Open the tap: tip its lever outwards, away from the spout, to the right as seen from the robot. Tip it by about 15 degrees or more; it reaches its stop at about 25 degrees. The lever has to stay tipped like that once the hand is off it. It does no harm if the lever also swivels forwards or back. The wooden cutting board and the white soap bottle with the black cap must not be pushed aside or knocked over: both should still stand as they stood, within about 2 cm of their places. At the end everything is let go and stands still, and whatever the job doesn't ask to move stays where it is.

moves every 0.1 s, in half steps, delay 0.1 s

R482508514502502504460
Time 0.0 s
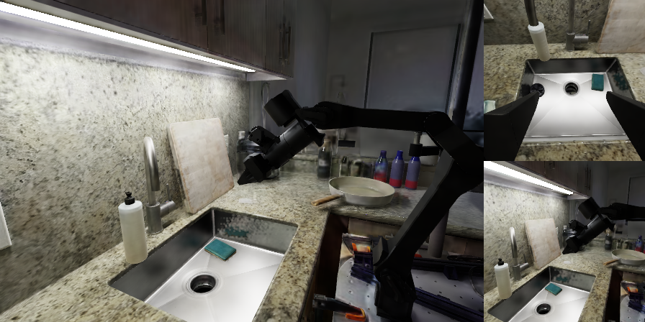C514 R503549404433567533545501589085

R465516526505502507460
R441526546509504513460
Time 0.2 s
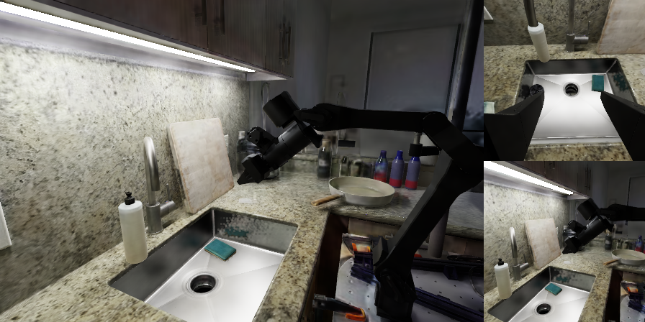C514 R501550405432566534545501589060

R428532557510506517460
R414538569510506519472
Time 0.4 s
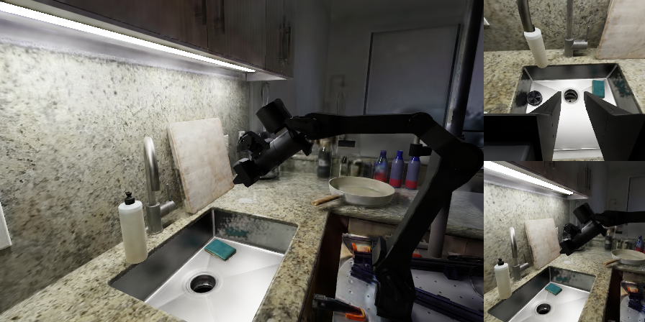C514 R494554410430561536546501589022

R408538573512506519483
R406540574512508519500
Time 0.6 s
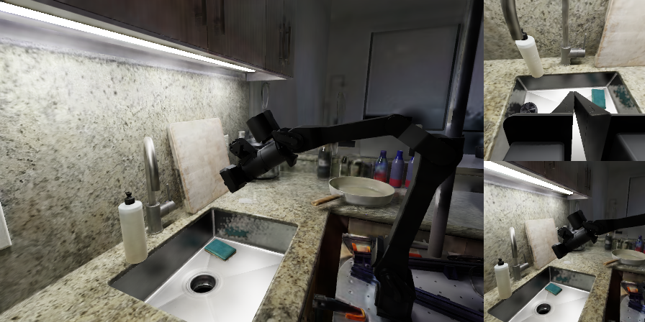C514 R486558417427555540548500588000

R404538574514508520500
R404536574514508522500
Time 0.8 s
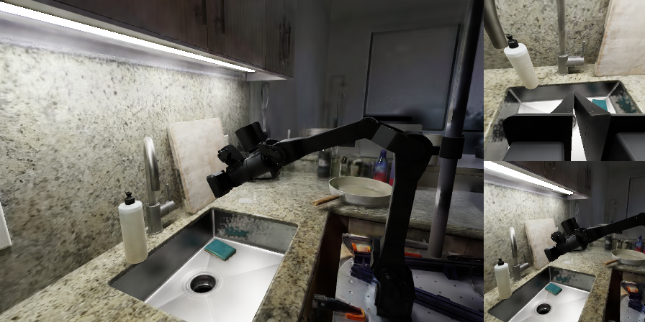C514 R476563424425549544550500586000

R404534574512506521500
R404532574512506521500
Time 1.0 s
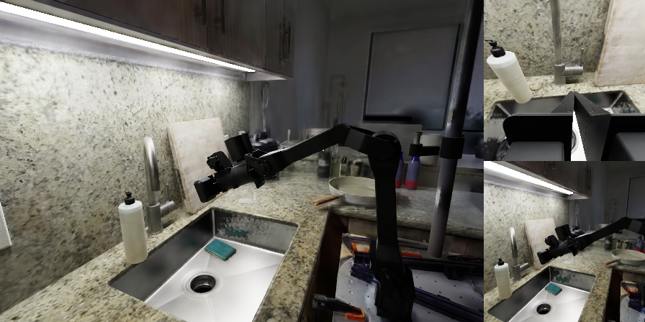C514 R466567432423541548553499585000

R403530576514508522500
R413524565512508519500
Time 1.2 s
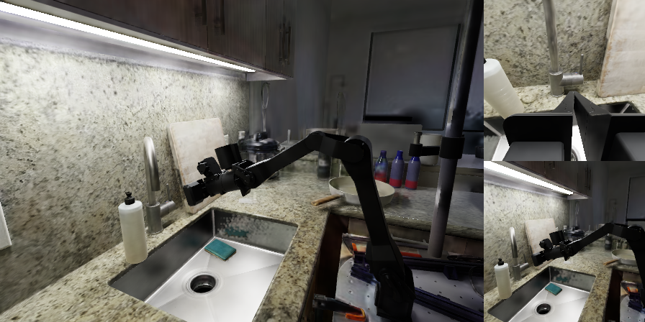C514 R457571440421534551555500584000

R426520556510506515500
R445510540507504511500
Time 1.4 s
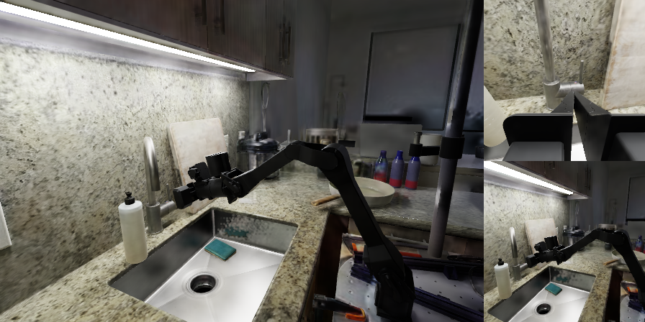C514 R448575446421527555557500582000

R461508528505502509500
R482502514
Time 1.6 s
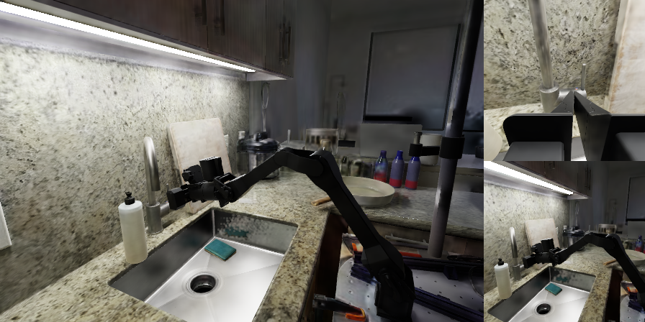C514 R443576450421523556558500582000

R494498503
R500496500
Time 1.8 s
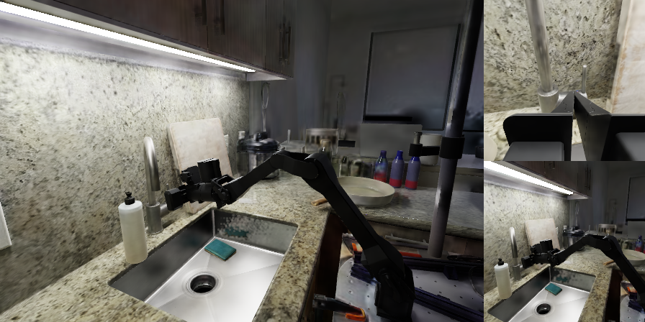C514 R441577451420522557558500582000

hold
R500496500
R500496500
hold
R485500510502500502500
R472502521504500504500
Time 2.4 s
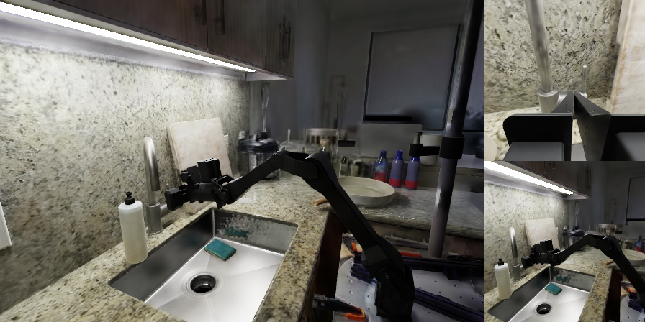C514 R441577451420521557558500582000

R456504534505500507500
R447506541507500509500
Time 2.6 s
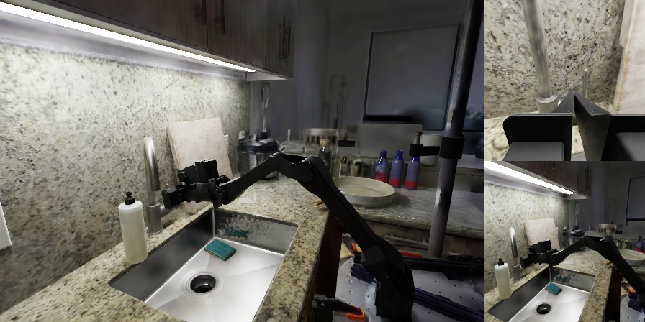C514 R438577454420519557558500581000

R445504542507500509500
R447504541505500509500
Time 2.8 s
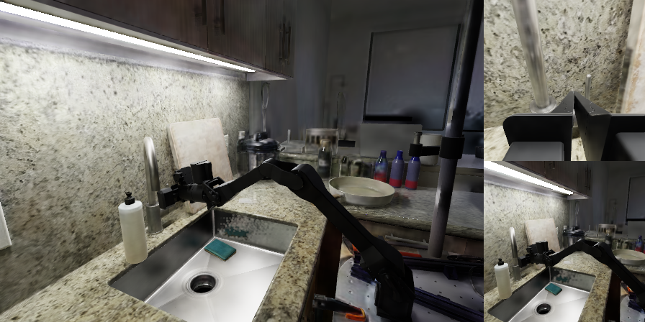C514 R432577458420515558558500581000

R458504540503500506500
R466506537504500504500
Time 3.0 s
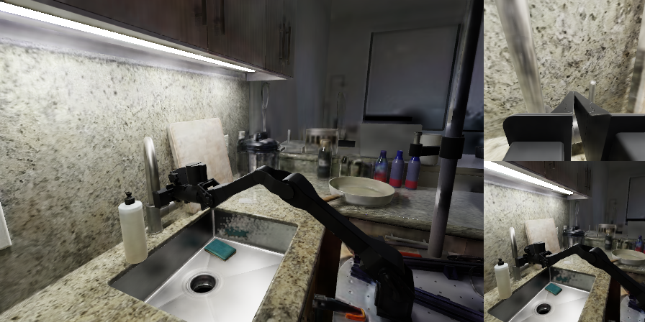C514 R427578462419512558558500581000

R484506533
R497506530
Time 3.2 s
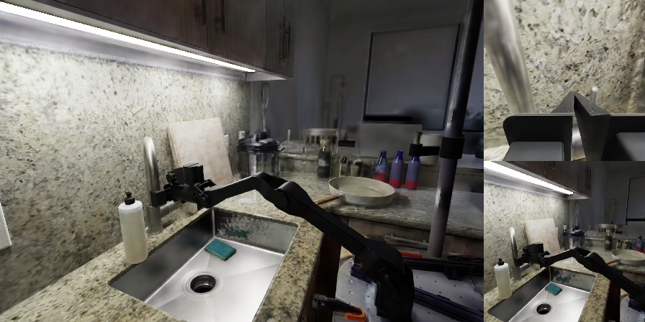C514 R424579466419510558558500581000

R509510529
R513512530
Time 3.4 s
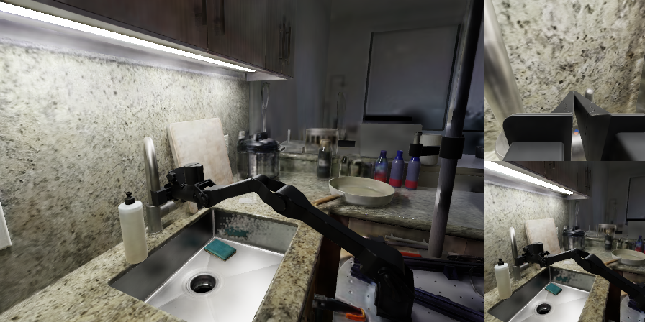C514 R424579469419510558558500581000

R515516526
R517518528
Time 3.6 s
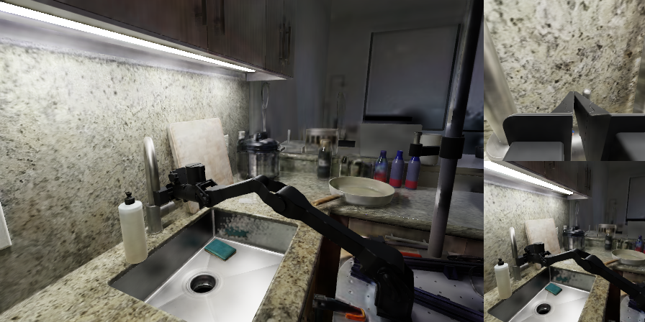C514 R425580470418509557557500582000

R517520528
R517520530
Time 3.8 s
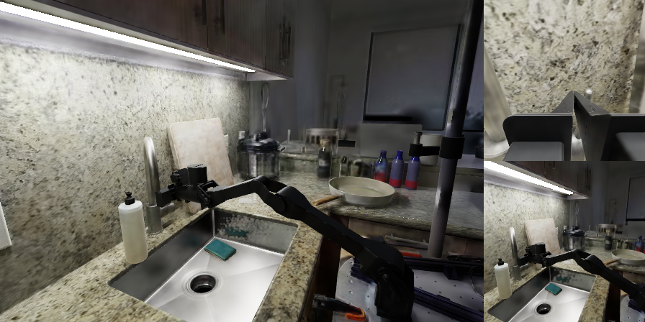C514 R426581472418509556556501583000

R517518528
R516512524
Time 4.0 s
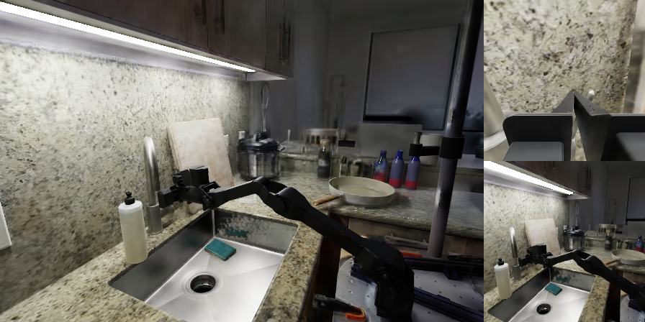C514 R427583473417510556556501583000

R512510519
R512506517
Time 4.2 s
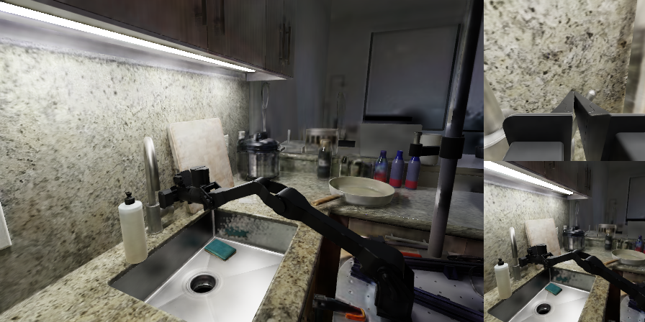C514 R427583473417509555555501583000

R512504517
R512506517
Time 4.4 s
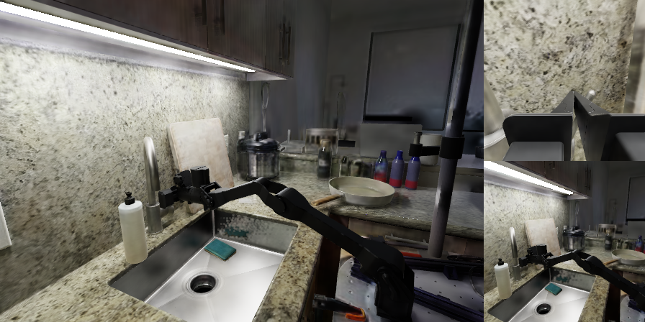C514 R427583473417509555555501584000

R512506517
R512506517
R512506517
R512506517
R502500496
R495492475
R500488464
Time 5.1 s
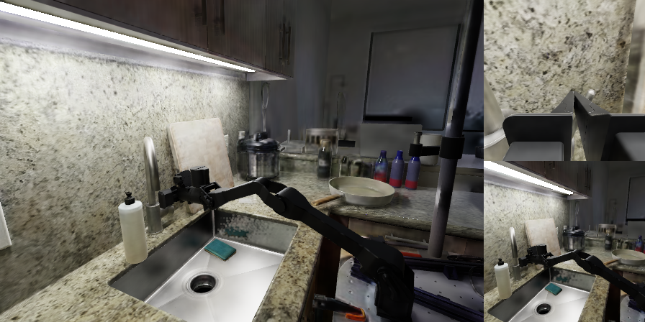C514 R427583473418510557557501582000

R505484452
R526484446498500498500
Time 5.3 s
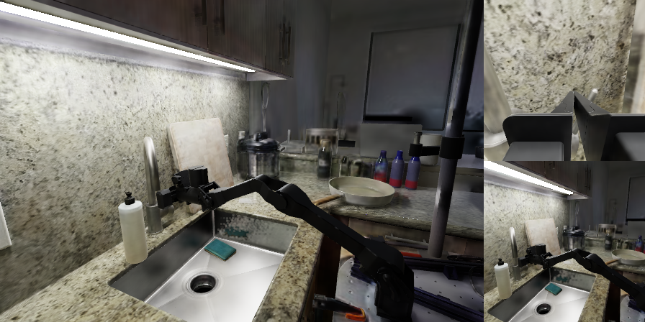C514 R427582469419510558558500581000

R548486449495500493500
R568482447493500489520
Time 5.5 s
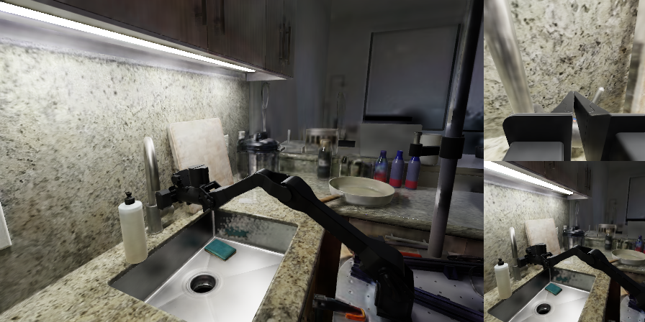C514 R430580464419511558558500582000

R577478442491500489520
R572480447491500489540
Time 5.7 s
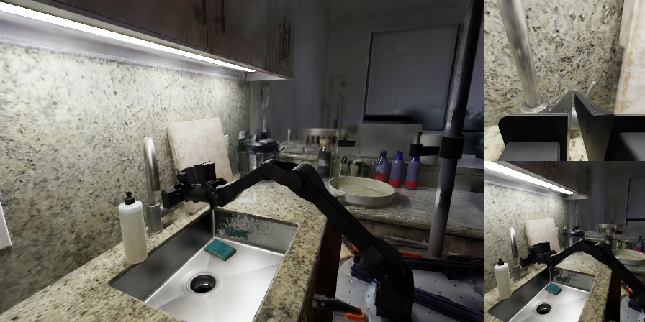C514 R437577459420516557558500581012

R563484452493500491523
R546490467495500493513
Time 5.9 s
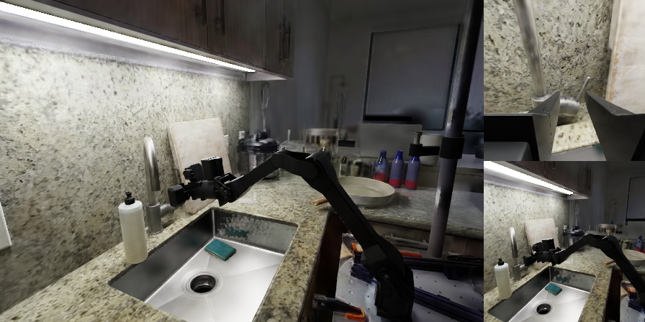C514 R444575453420520557558500582039

R533498477496500496500
R515500490
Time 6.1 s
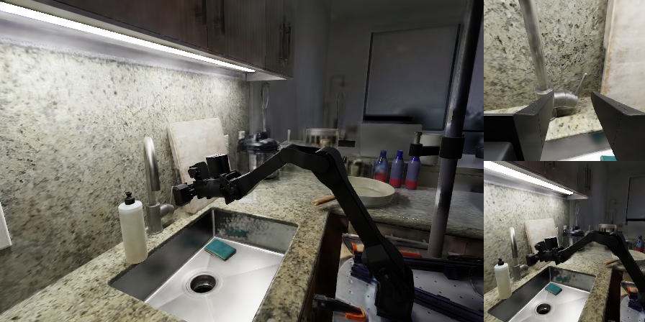C514 R449573450421522557558500581045

R504502496
hold
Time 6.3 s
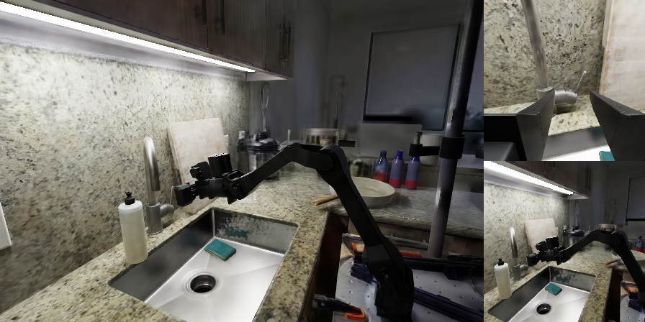C514 R450573449421523556558500581044

hold
hold
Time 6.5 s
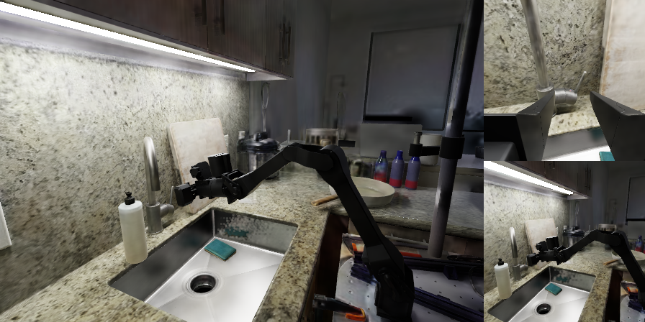C514 R450573449421523556558500581044

hold
hold
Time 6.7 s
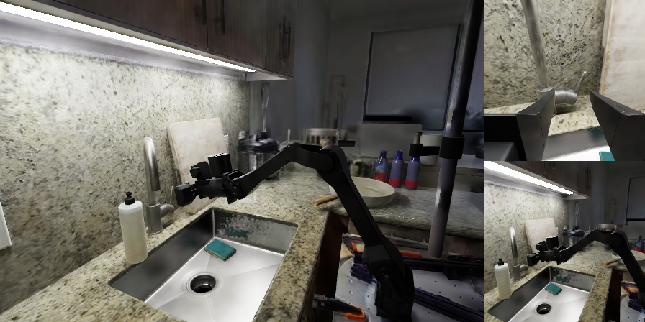C514 R450573449421523556558500581044

hold
hold
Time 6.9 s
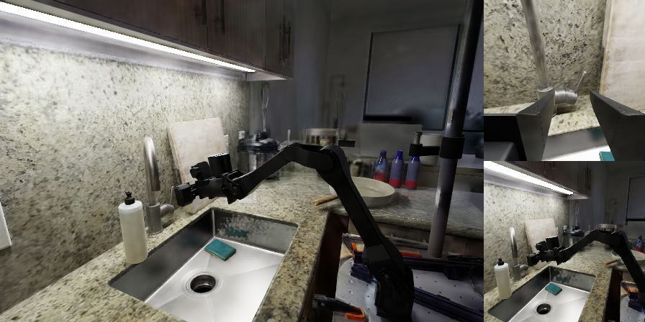C514 R450573449421523556558500581044

hold
hold
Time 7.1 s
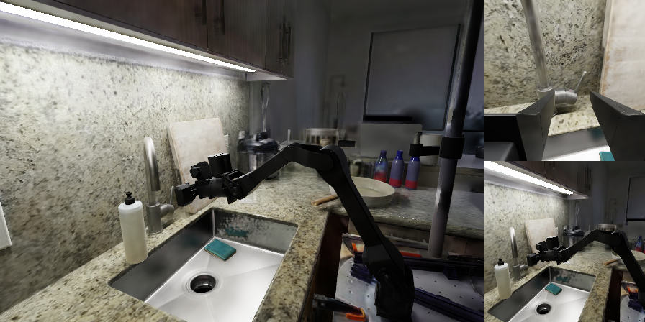C514 R450573449421523556558500581044

hold
hold
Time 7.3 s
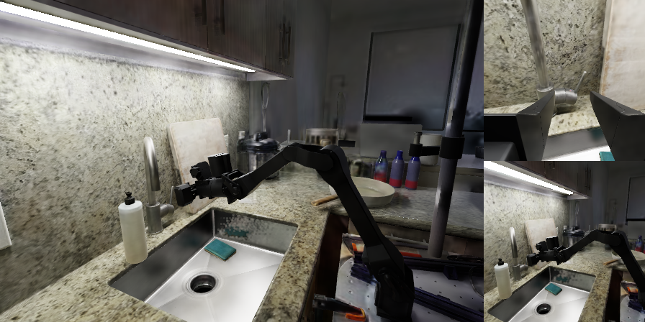C514 R450573449421523556558500581044

hold
hold
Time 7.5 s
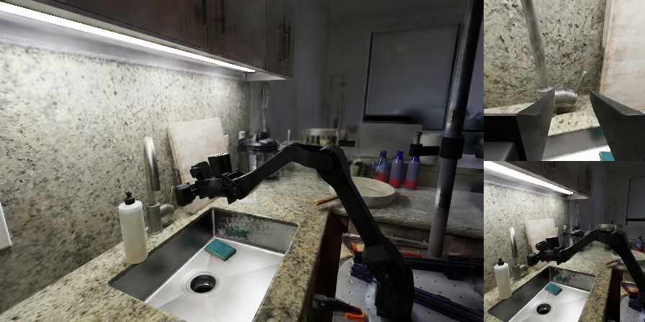C514 R450573449421523556558500581044

done
